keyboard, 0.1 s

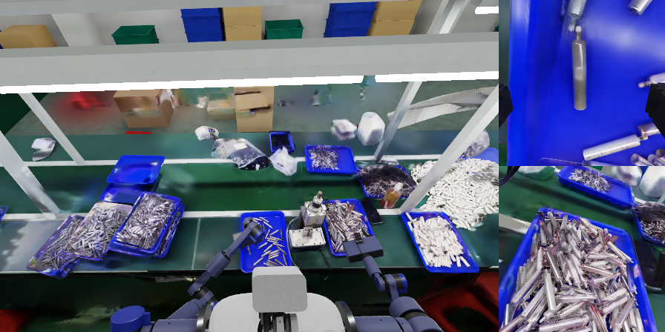R 476 1116 552, 1 36 93, 95 -28 10, 82. L -46 1247 552, -2 100 6, 96 0 27, 69. Camera 1310, -2 74 67, 100 3 0

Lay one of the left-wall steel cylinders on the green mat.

L> f1 x40
